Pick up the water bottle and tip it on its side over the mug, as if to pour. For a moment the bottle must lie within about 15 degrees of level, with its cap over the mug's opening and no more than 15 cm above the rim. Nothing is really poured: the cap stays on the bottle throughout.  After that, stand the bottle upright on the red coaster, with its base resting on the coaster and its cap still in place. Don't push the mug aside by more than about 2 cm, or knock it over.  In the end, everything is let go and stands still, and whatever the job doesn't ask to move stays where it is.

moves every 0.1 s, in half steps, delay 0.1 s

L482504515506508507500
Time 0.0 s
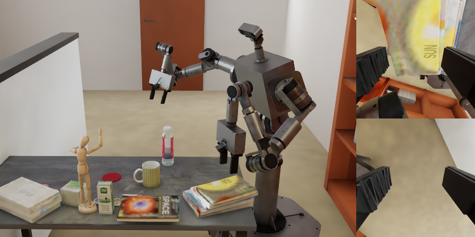C520 R464675804476596490418485556072e486657855 L544675593499600500463499593072e577659575

R504502501 L463506531511516510500
R504502501 L442512553517526517500e510502495
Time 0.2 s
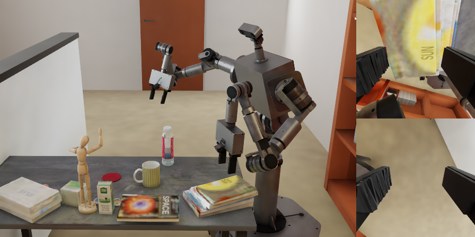C520 R464675804476596490418485556072e486657855 L542675595496600503467496594072e577659575

L427514571523534525500e512512502
L429516572522534527500
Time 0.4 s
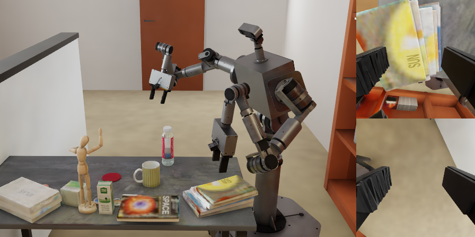C520 R464675804476596489418485556072e486657855 L534677602489599512479486597072e577660576

L429516578524534528500
L433516582522534527500
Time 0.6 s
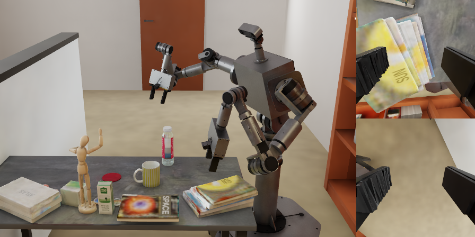C520 R464675804476596489418485556072e486657855 L526678610481596522494477597072e578663578

L437516583521534529500
L442514587520534533500
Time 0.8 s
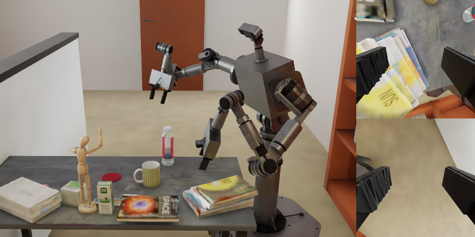C520 R464675804476596489418485556072e486657855 L519680619474591532511469595072e579668582

L445514591519532535500
L450514595517530534500
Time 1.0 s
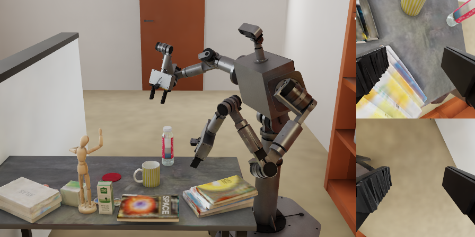C520 R464675804476596490418485556072e486657855 L512682628467584542527465590072e580672586

L453514598515530535500
L458512602513528539500
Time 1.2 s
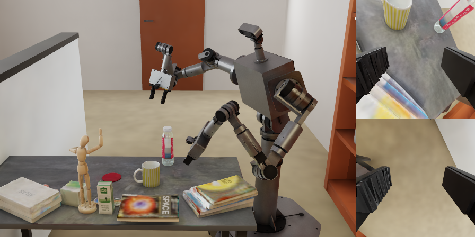C520 R464675804476596490418485556072e486657855 L506683638461576551542465584072e582677591

L463512606513526541500
L469514608512522543500
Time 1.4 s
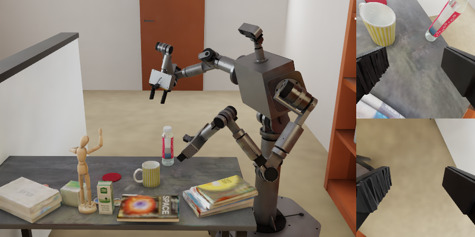C520 R464675804476596490418485556072e486657855 L501684648455567559556469577072e585682597

L474514612511518545500
L479514614509514546500
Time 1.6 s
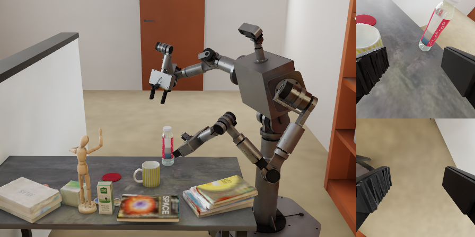C520 R464675804476596490418485556072e486657855 L497685660449557565567478571072e590687604

L484512613506512547500
L490510590504508536500
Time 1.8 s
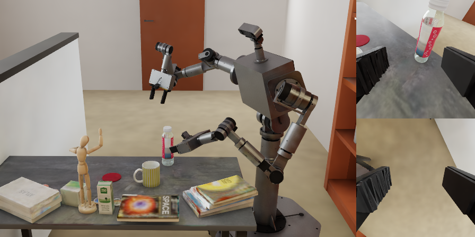C520 R464675804476596490418485556072e486657855 L495686671443545569573490567072e596692611

L495508566504504525500
L498502535501502513500
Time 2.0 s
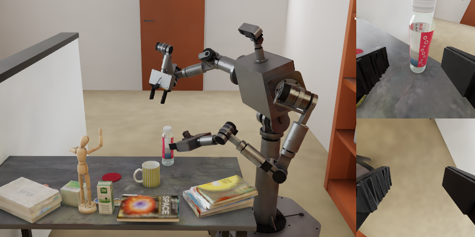C520 R464675804476596490418485556072e486657855 L494687680440537571576498565072e601694617

L503502510
L499496502
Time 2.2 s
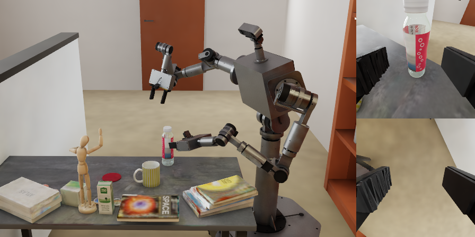C520 R464675804476596490418485556072e486657855 L494688683439535571576501564072e602695619

L499494502
L499494502
L499496502
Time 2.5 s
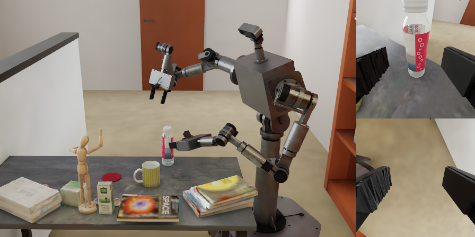C520 R464675804476596490418485556072e486657855 L494688683439535571576501565072e602695619

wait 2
L487506519
L474514535503498499500
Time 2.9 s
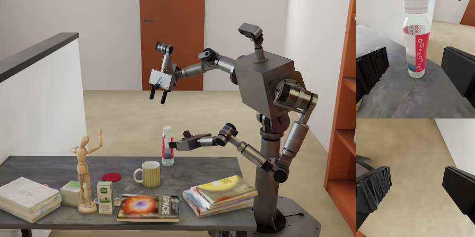C520 R464675804476596490418485556072e486657855 L493688684439535571576501565072e602695620

L462520552
L454526562e460492515
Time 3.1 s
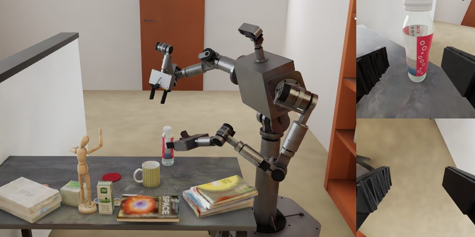C520 R464675804476596490418485556072e486657855 L490690688438535571575500566072e599695622

L458522557e461490503
L464520544
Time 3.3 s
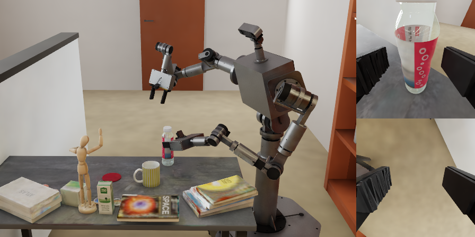C520 R464675804476596490418485556072e486657855 L485692694438534571575499566072e596694625

L474512531
L483508523
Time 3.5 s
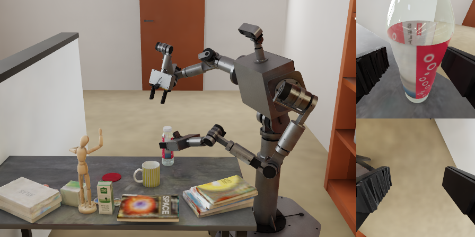C520 R464675804476596490418485556072e486657855 L481695698438535571575500566072e592693626

L492504510500500500473e488494485
L499502504500500500473e492496480
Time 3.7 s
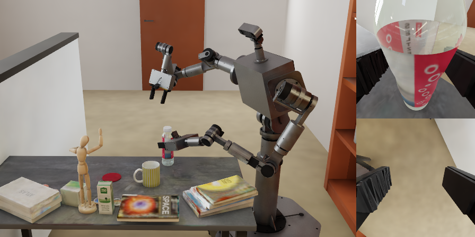C520 R464675804476596490418485556072e486657855 L480695700439535571575499566064e591693626

L500502500500502500490
L500500500500500500492
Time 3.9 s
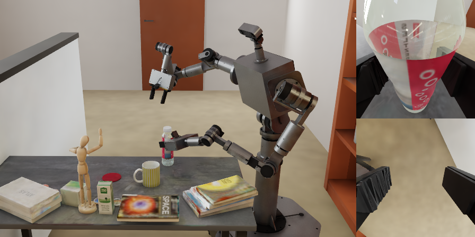C520 R464675804476596490418485556072e486657855 L480695700439534571576499565054e590692624

L500500500500500500492
L500500500500500500492
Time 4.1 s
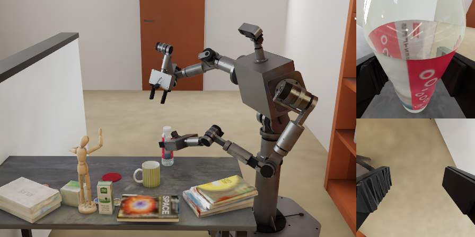C520 R464675804476596490418485556072e486657855 L480695700439534571576499566054e590692624

L500486500
L500474500
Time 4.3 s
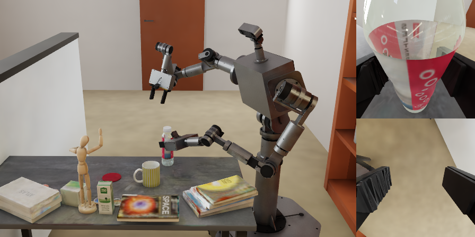C520 R464675804476596490418485556072e486657855 L480695700439535571576499565054e590692624

L500458500
L500444500e473488481
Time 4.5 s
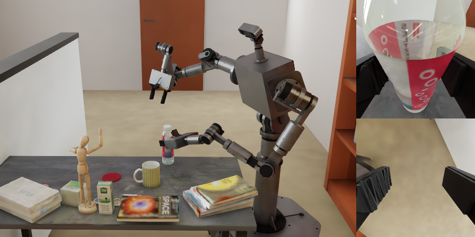C520 R464675804476596490418485556072e486657855 L480692700439535571576499565054e589692624

L498450499e475486476
L498466499
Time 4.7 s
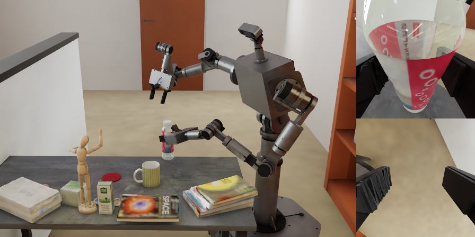C520 R464675804476596490418485556072e486657855 L480686700439535571575499566054e586691623

L500482500
L500494500
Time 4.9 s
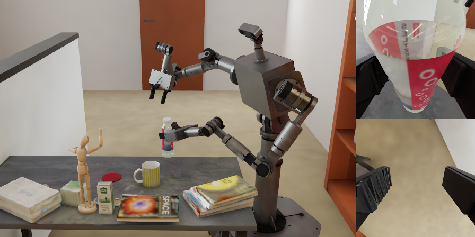C520 R464675804476596490418485556072e486657855 L480684700439535571576499566054e585690622

hold
hold
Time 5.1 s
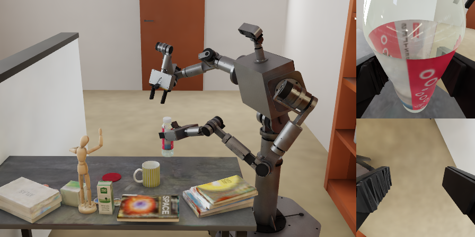C520 R464675804476596490418485556072e486657855 L480683700439535571576499565054e585690622

L498500495507496494490
L494500487514492486490
L491498478524486475490
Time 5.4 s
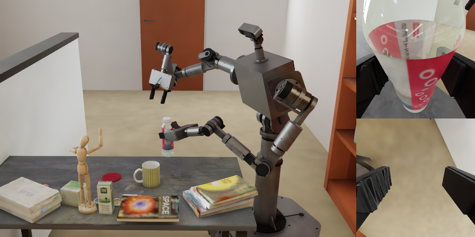C520 R464675804476596490418485556072e486657855 L479683700439535571574495567054e585690622

L490500471533480468490
L488500468534480466490e508504495
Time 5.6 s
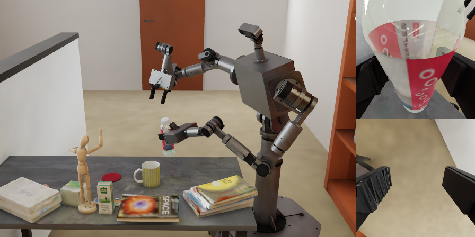C520 R464675804476596490418485556072e486657855 L478683697438534571569480570054e586690623

L490500469534480466490e504500489
L489500466531480467490
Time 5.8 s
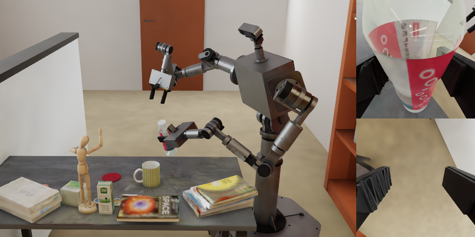C520 R464675804476596490418485556072e486657855 L477683694437533570559462571054e587691623

L488500468531480467490
L488498468533480468490
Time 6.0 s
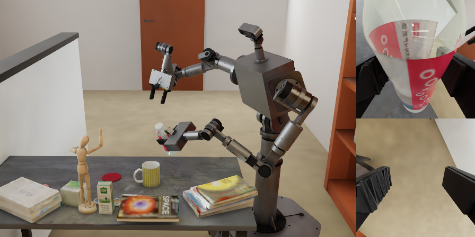C520 R464675804476596490418485556072e486657855 L476684690436533569548447570054e587691623

L488498468533480468490e502500494
L488498468534480466490e498498489
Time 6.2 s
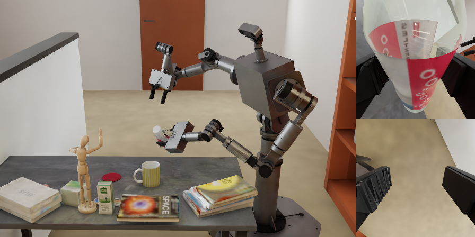C520 R464675804476596490418485556072e486657855 L475683687434532568534432565054e588692624

L488500468531480467490
L488498468533480468490
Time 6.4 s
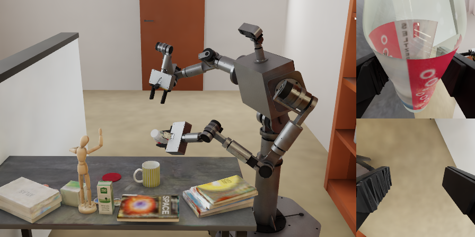C520 R464675804476596490418485556072e486657855 L474684683434533567520421558054e587692624

L488498468534480466490
L488498468534480466490e493496489
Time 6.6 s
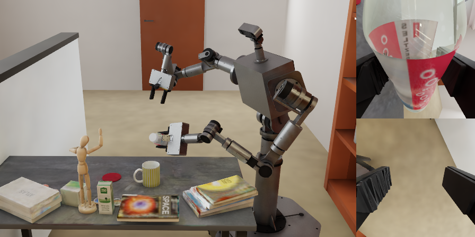C520 R464675804476596490418485556072e486657855 L473683680433533566505413549054e587692625

L486496467533480468490e494496483
L489500466531480467490
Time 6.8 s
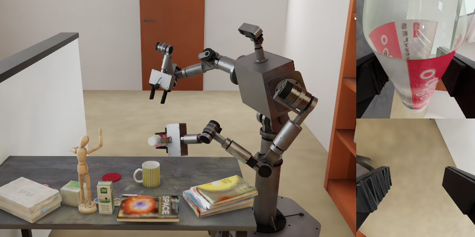C520 R464675804476596490418485556072e486657855 L472683677432533565490407536054e587691624

L488500468532480465490
L490498475527484474490
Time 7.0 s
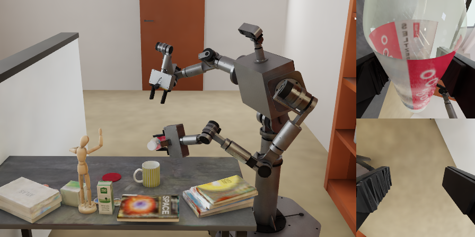C520 R464675804476596490418485556072e486657855 L471684673431535564475406524054e586691624

L492496482519488484490e497496484
L496498492510494491490e499498478
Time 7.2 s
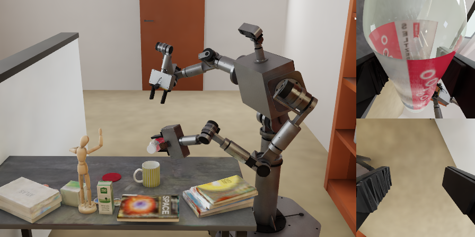C520 R464675804476596490418485556072e486657855 L469683671431535563466407513054e585691624

hold
hold
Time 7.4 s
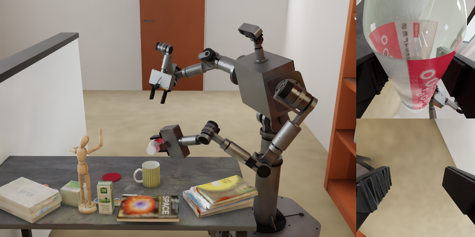C520 R464675804476596490418485556072e486657855 L469683669430535563463408511054e585691622

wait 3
L486502497490502505490
L474502497479502511490
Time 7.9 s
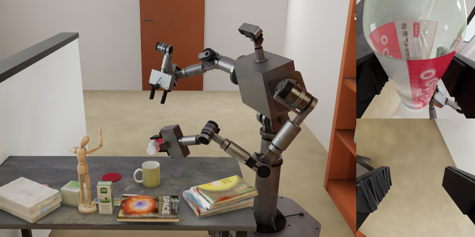C520 R464675804476596490418485556072e486657855 L469683670430535563464408512054e584690622

L452500493465504519490
L434500493458508523490
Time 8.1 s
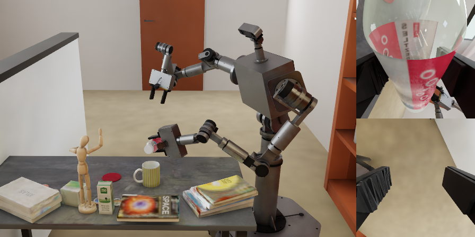C520 R464675804476596490418485556072e486657855 L465684669429538560469407521054e581689621

L422496491455508524490e440462478
L419496489452506525490
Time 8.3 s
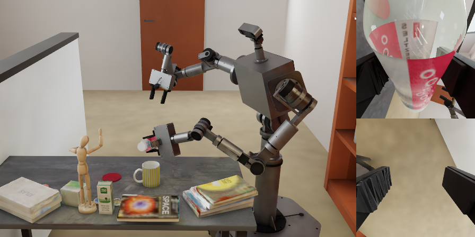C520 R464675804476596490418485556072e486657855 L457684668427541555478410537054e576686620

L416496486452506525490
L415496488452508525490
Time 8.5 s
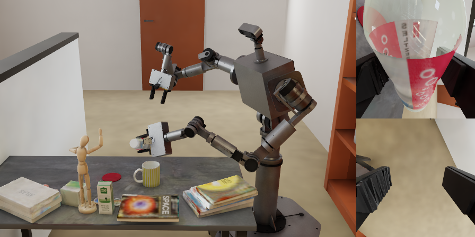C520 R464675804476596490418485556072e486657855 L449684667425543550487416553054e570681618

L417496488452508525490
L419498489454508526490
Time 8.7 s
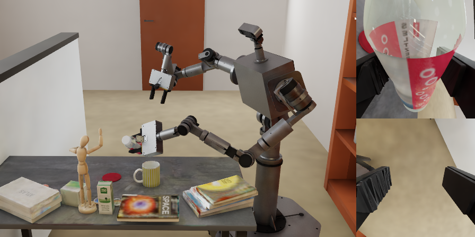C520 R464675804476596490418485556072e486657855 L440684666422544544497427568054e564677618

L422500491454506526490
L427500490453506523490
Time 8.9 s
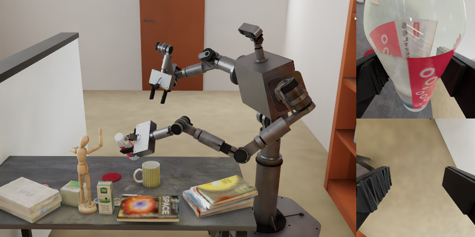C520 R464675804476596490418485556072e486657855 L431684664419544539505440580054e559672619

L437502492453508523490
L443504492454508526490
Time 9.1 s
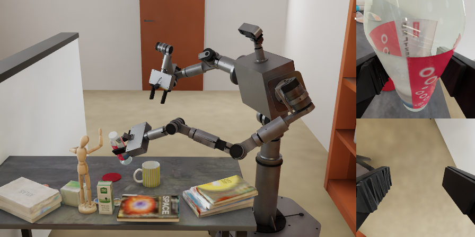C520 R464675804476596490418485556072e486657855 L424684663416543533512456589054e555669621

L457512495452506525490
L469516497453506523490
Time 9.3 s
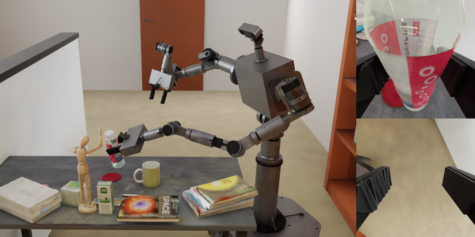C520 R464675804476596490418485556072e486657855 L418685661413540528518474595054e553666623

L485516501463506518490
L494514500474504514490
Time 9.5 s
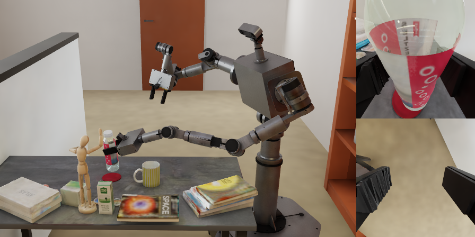C520 R464675804476596490418485556072e486657855 L415686661410537524522491597054e553666625

L498508499487502506490
L500504500
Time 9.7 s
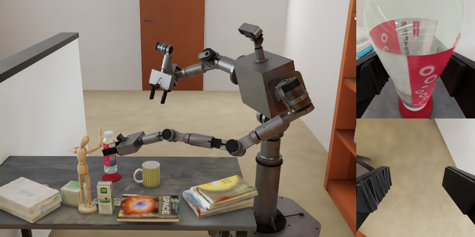C520 R464675804476596490418485556072e486657855 L415688661409535522523500597054e553667626

hold
hold
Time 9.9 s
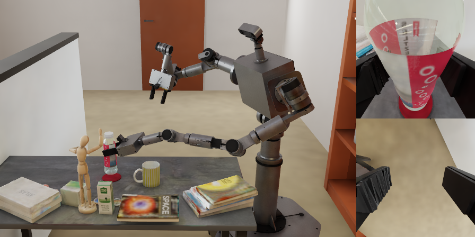C520 R464675804476596490418485556072e486657855 L415688661409535522524500597054e553667626

hold
L502512501
L504524501
L501528503500502500490
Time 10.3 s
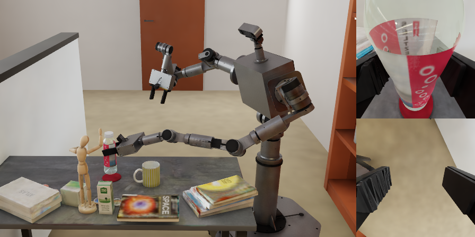C520 R464675804476596490418485556072e486657855 L415689662409534522524501597054e553667626

L501530503
L502524501
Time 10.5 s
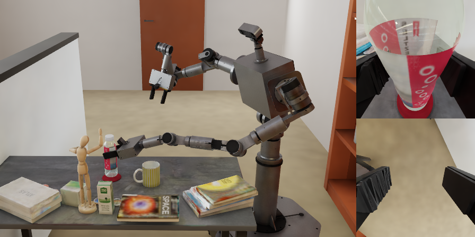C520 R464675804476596490418485556072e486657855 L415693662409535523524501597054e554668627

L500516500
L500506500
